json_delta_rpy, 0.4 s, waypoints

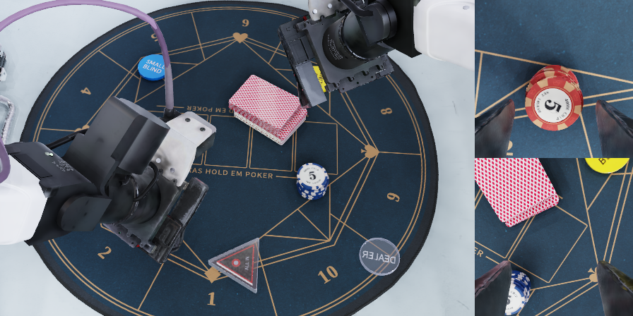R 406 -78 111, 48 28 -83, 50 -87 -1, 62. L 234 128 44, 45 -32 -83, -59 -81 -1, 58. Camera -127 16 731, 56 2 -83, 4 -100 0

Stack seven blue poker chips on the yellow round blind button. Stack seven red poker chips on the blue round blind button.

{"right": {"position": {"x": -66.5, "y": 12.6, "z": -6.9}, "rotation": {"roll": 0.9, "pitch": -0.4, "yaw": 5.9}, "grip": 0.67}, "left": {"position": {"x": 6.0, "y": -3.2, "z": -10.0}, "rotation": {"roll": -0.5, "pitch": -0.9, "yaw": 0.8}}}
